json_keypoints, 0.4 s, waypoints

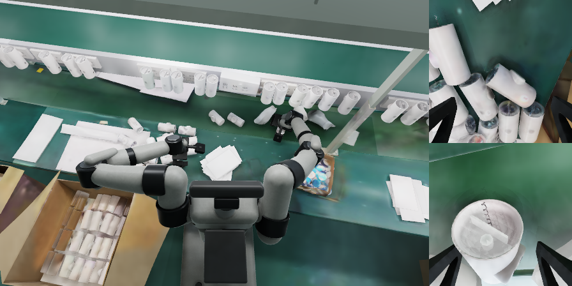R 561 -349 17, 39 -15 -91, 36 93 0, 75. L 304 178 134, 0 -1 -100, -100 0 0, 89. Camera -184 31 1177, 48 0 -88, 0 -100 0
{"right": {"points": [514.3, -330.7, 125.6, 544.1, -393.2, 16.7, 578.2, -304.5, 16.6]}, "left": {"points": [304.3, 178.4, 253.9, 249.1, 177.5, 134.1, 358.5, 177.7, 133.6]}}

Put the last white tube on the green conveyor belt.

{"right": {"points": [508.5, -327.2, 140.4, 538.0, -390.7, 31.6, 572.9, -300.4, 31.4]}}
